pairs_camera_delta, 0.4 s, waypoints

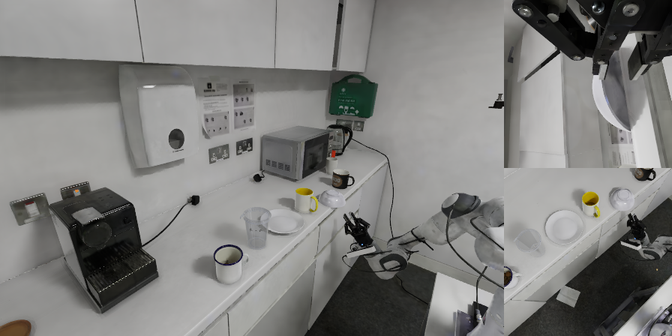R 481 237 1217, -52 -85 7, -63 44 64, 28. Camera 601, 0 -94 -35

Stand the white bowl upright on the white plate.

position x=-1 y=-12 z=+2 rotation rx=+6.9 ry=-1.7 rz=+10.4 grip=+1
